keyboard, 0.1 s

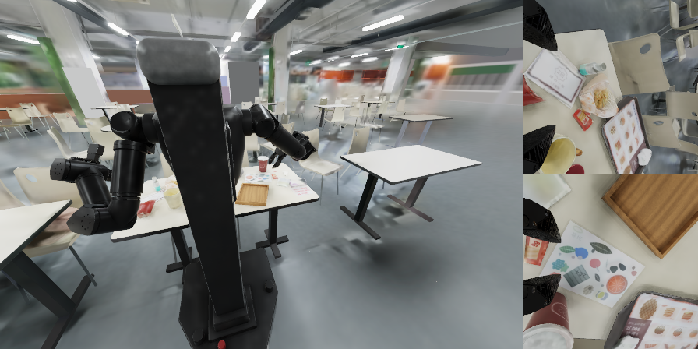R 76 587 1172, -49 87 7, -48 -34 81, 42. L -717 466 788, 10 58 81, 99 2 -14, 92. Camera 708, 0 49 87, 100 0 0

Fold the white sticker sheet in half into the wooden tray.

R> a1 f1 w2 q1 x1
